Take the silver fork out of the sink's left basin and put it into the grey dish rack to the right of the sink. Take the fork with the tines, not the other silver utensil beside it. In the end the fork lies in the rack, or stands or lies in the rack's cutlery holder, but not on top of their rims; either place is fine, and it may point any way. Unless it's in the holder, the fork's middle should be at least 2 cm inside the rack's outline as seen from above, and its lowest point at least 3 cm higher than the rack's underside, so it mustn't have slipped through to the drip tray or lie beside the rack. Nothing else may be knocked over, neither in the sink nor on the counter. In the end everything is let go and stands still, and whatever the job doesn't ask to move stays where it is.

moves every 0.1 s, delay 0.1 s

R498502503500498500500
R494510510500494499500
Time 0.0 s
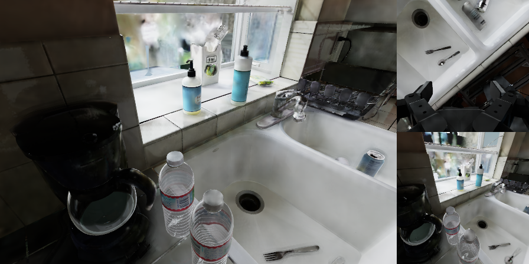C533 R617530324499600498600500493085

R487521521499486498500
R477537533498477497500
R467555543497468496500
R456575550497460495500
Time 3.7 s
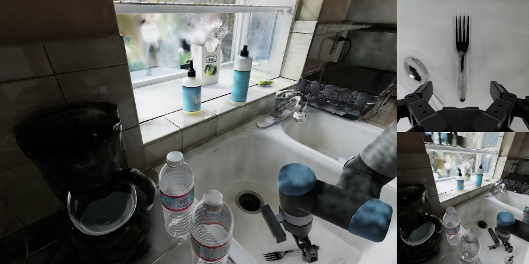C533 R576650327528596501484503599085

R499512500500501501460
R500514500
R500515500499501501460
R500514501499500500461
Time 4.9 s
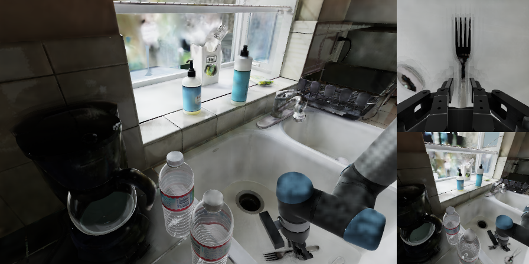C533 R576658326527596501484504599025

R499506502
R499505502
R499505502
R499505502
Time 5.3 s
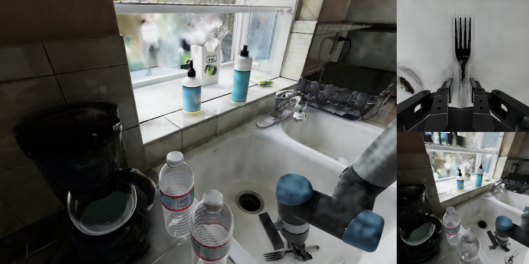C533 R576659326527596501484504599025

R499505501
R499505501
R500504501
R499503501
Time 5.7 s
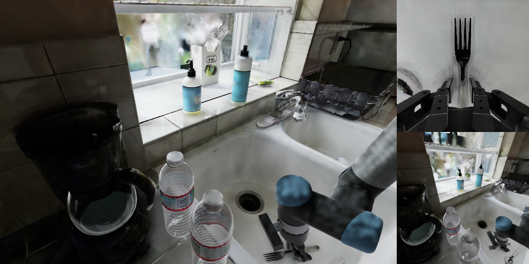C533 R576660326527596501484504599025

R499502502
R499500502500501500491
R499498502500501500491
R500498501500501500475
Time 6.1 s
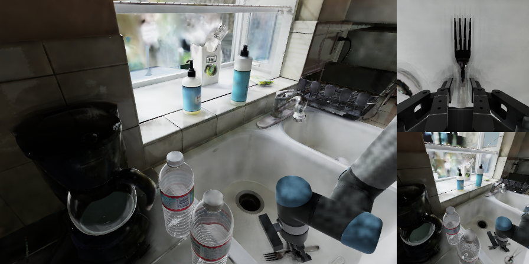C533 R576661326527596501484504599025

R500497501500500500475
R500496501500500500479
R500495501500500500484
R499495501500500500491
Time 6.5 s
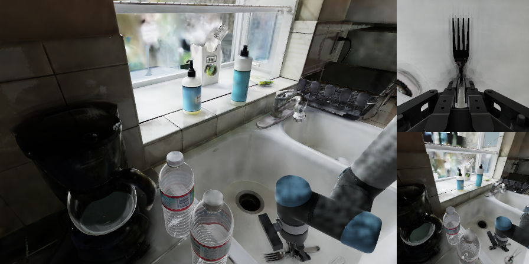C533 R576660326527596500485504599008

R499496501500500500493
R499497501500500500493
R499497501500500500493
R499497501
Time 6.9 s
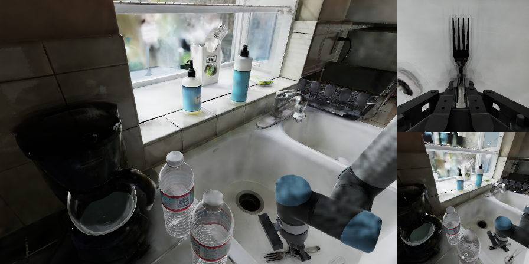C533 R576660326528596500485504599008

R499497501
R499497501
R499498501
hold
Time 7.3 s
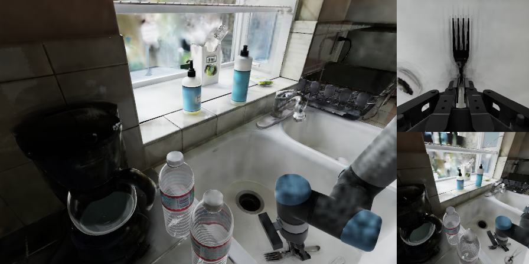C533 R576659326528596500485504599008

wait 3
R500490500
R500479500
R502455500500506500493
R504435501500512500493
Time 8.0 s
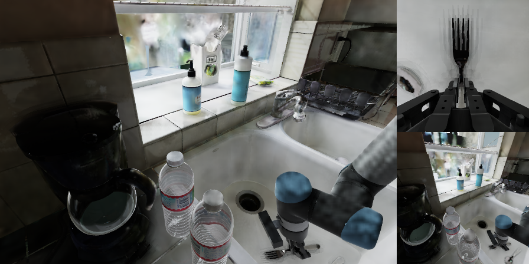C533 R576657327527596500485504599008

R508419504501518501493
R513410506501522501493
R512429505500518501493
R517428508500518500493
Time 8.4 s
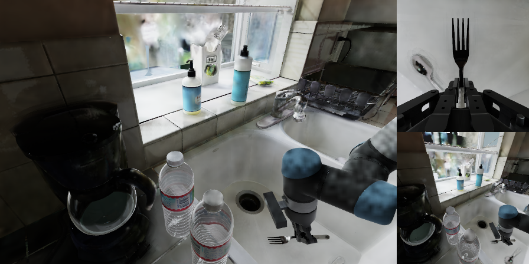C533 R577639328527596497497503600007

R521427511500519500493
R527421516500521500493
R532416520500523500493
R526435516500518500493
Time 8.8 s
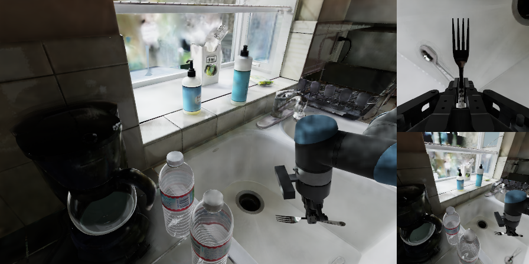C533 R581621331526596493513503599007

R530435519500519501493
R533434522500519501493
R538429527500521501493
R543424531500523501493
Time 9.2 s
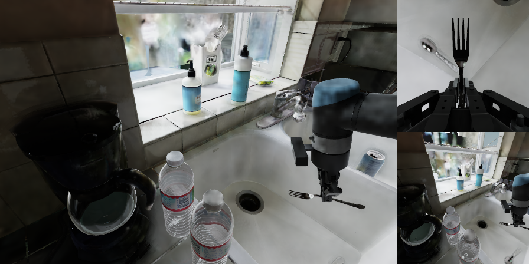C533 R588604336524597489529503596007

R534441524500518500493
R536440526500519500493
R538439528500520500493
R543434532500522501493
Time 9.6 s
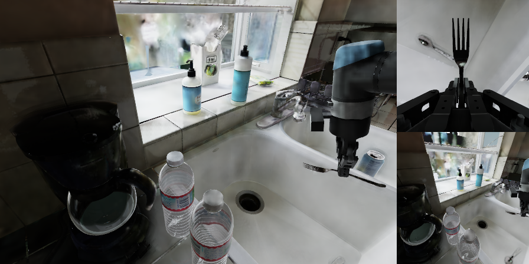C533 R597588342521597486545503589007

R547429536500523501493
R537444528500518501493
R539443530501518501493
R541441531501519501493
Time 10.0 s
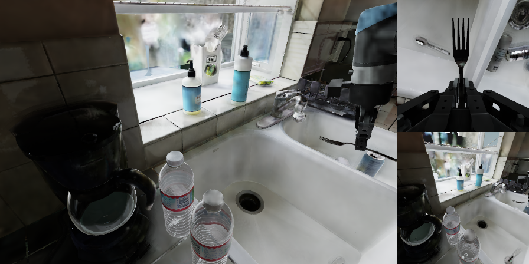C533 R607573350518597482560504580007

R546436535501521501493
R550431538500523501493
R539446530500518500493
R527463521500513500493
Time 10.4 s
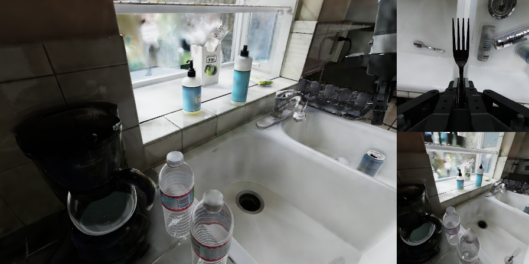C533 R617558358514597480572504569007

R516479512500508500493
R508490506500504500493
R504495503
R502498501
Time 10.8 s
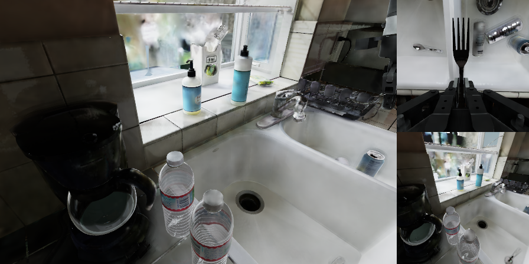C533 R622551362512597479578504562007

hold
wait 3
R499500504
R501497515
R503494532
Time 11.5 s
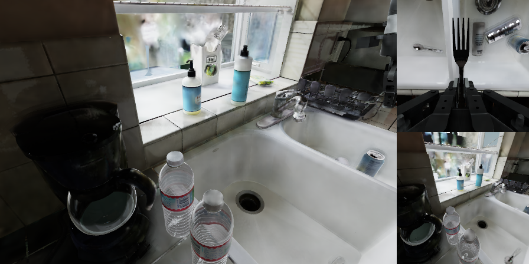C533 R623550363512597479578504562007

R507491552
R513489573
R519489591
R526490607
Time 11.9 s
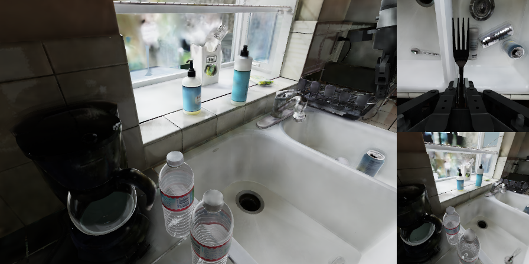C533 R624548374512597479578504562007

R533494619
R540499626
R533503598
R539508598
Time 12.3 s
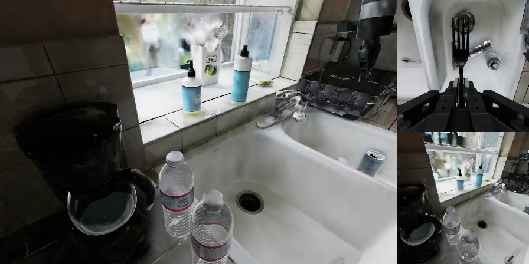C533 R631545401512597480578504562007

R545514598
R553520603
R560526604
R564531599
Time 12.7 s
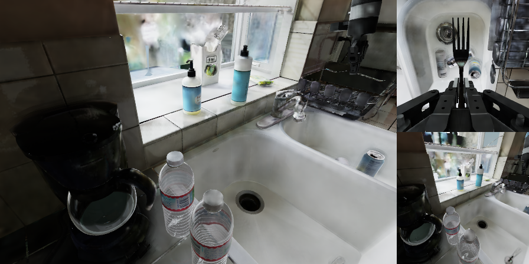C533 R641547425512597480578503562007

R564535588
R561536575
R554535561
R545532547
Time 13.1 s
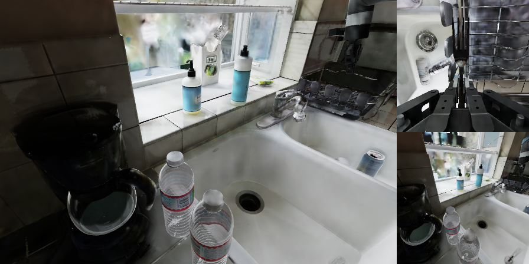C533 R656553448512597480578503562007

R534526533
R522519520
R513513511
R507510506
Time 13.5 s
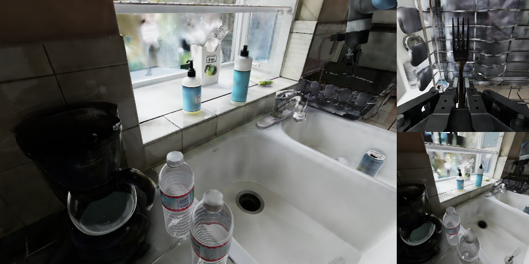C533 R664558457512597480578503562007

R503507503
R502507501
R501506500
R501506500
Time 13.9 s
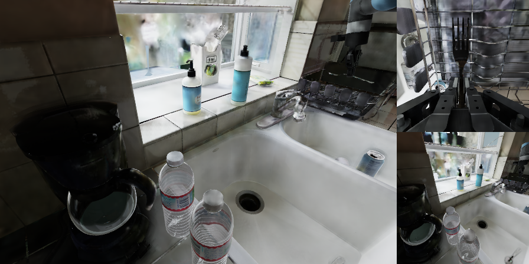C533 R666559458512597480578503562007

R500504500
R500503500
hold
hold
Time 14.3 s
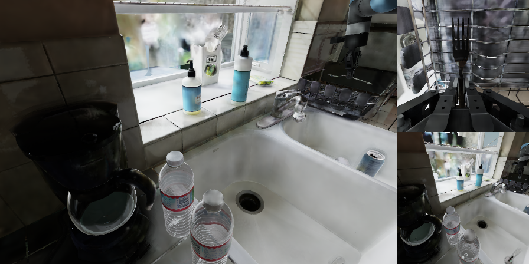C533 R666561458512597479578504562007

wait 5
R499522502499499500493
R499565503498499501493
R498588503497499502493
R498579502497499502493
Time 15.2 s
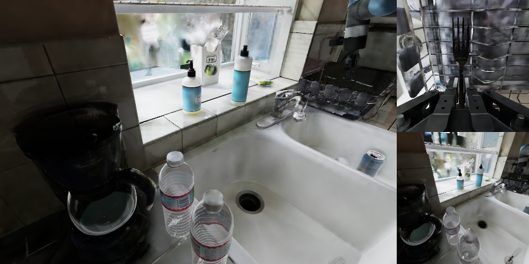C533 R666566458512597478578504562007

R498558500
R499534499
R500518499
R500510499
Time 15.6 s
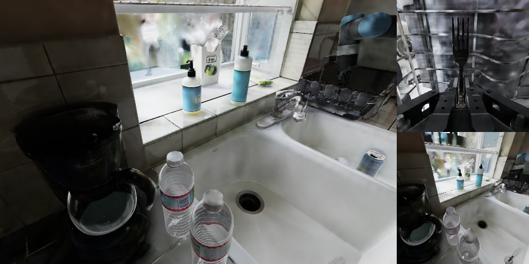C533 R665581459511597477578507563007

R500506500
R500504500
hold
hold
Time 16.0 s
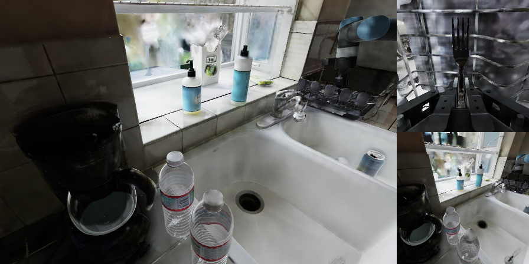C533 R665583459511597476578507563007

hold
hold
hold
R500498500500500500514
R500498500500500500512
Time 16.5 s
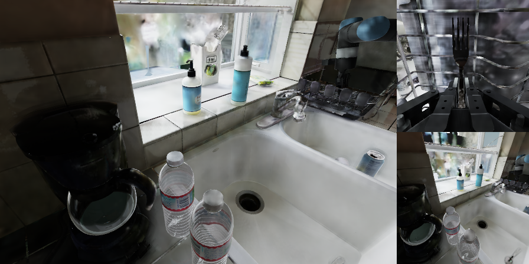C533 R665583459510597476578507563007

R500496500500500500512
R500494500500500500512
R500477500500500500520
R500460500500500500509
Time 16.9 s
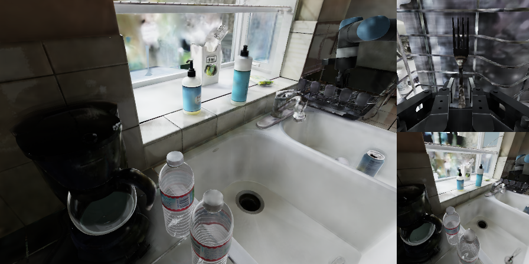C533 R665583459510596476578507563020

R503438498504501501540
R505419495507501502540
R507411489510501503540
R506427490509501503540
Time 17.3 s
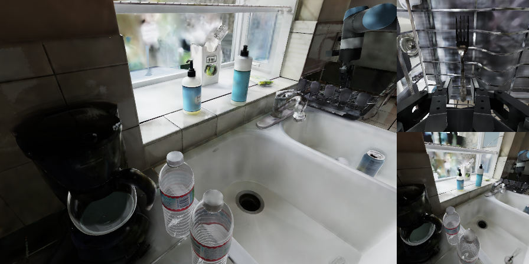C533 R666572458510597477578507562033

R506429486510501503540
R504449489507500502534
R503463492506500502524
R502476495504500501519
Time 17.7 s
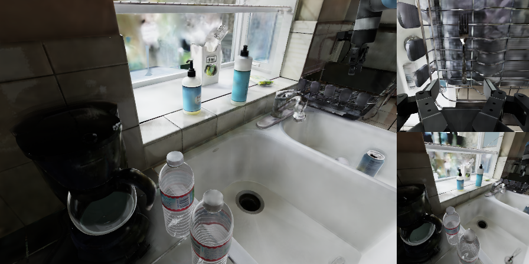C533 R667556455507598484578505562070

R501485497502500501512
R500490498502500500505
R500493499
R500495499
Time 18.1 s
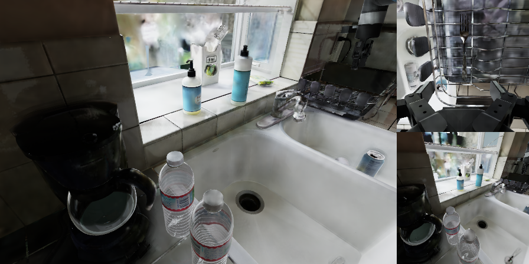C533 R668552455506599486578504562085

R500496500
hold
hold
hold
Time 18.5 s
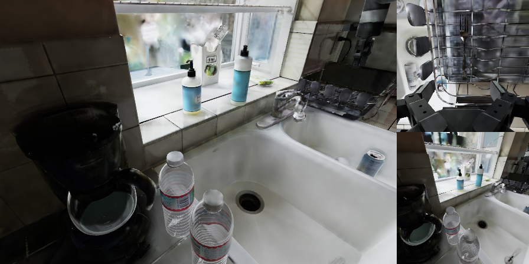C533 R668551454506599487578503562085

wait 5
R499502500
R499502500
R499503500
R500503500
R500502500
R500502500
hold
hold
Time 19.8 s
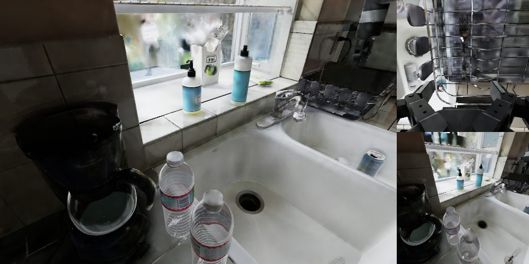C533 R668551455506599487578503562085

hold
hold
hold
hold
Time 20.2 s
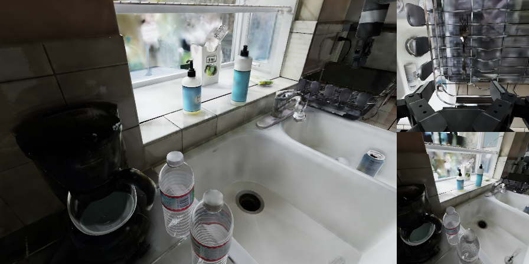C533 R668551455506599487578503562085

hold
hold
hold
hold
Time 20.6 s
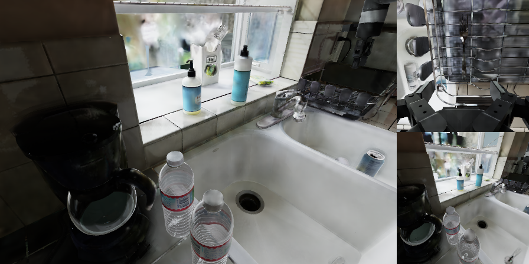C533 R668551455506599487578503562085

hold
hold
hold
hold
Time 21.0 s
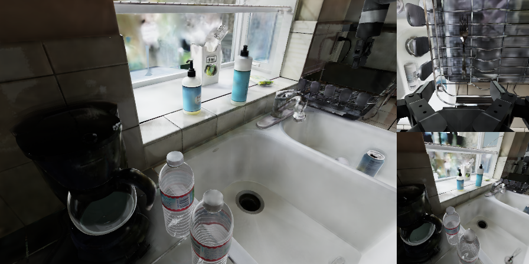C533 R668551455506599487578503562085

done
